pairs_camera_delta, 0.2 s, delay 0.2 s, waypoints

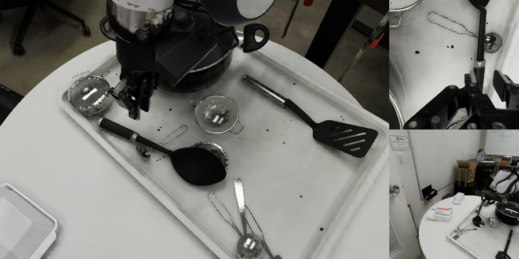R -108 -39 513, -16 66 73, -48 60 -64, 28. Camera 536, -1 -46 -89

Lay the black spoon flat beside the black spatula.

position x=-20 y=+9 z=+13 rotation rx=-0.6 ry=-0.6 rz=-3.2 grip=+1
